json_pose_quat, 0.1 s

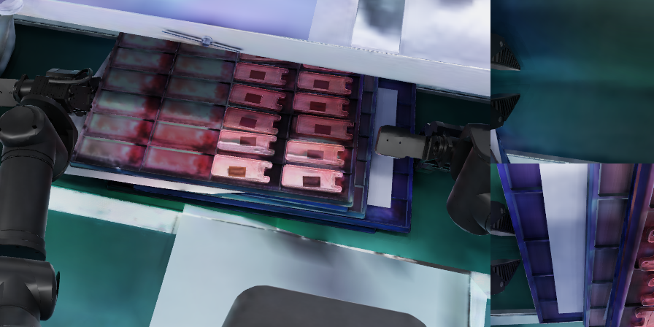R 691 -161 26, 56 10 -82, 83 -2 56, 30. L 666 481 27, 57 -5 -82, 82 8 57, 30. Camera -52 19 990, 55 12 -83, 22 -98 0
{"right": {"position": [0.691, -0.161, 0.026], "rotation": [0.174, 0.670, 0.679, 0.244], "gripper": 0.030}, "left": {"position": [0.666, 0.481, 0.027], "rotation": [0.234, 0.652, 0.697, 0.187], "gripper": 0.030}}

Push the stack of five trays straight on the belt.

{"right": {"position": [0.691, -0.159, 0.026], "rotation": [0.175, 0.670, 0.678, 0.244]}, "left": {"position": [0.667, 0.452, 0.026], "rotation": [0.238, 0.654, 0.694, 0.184]}}
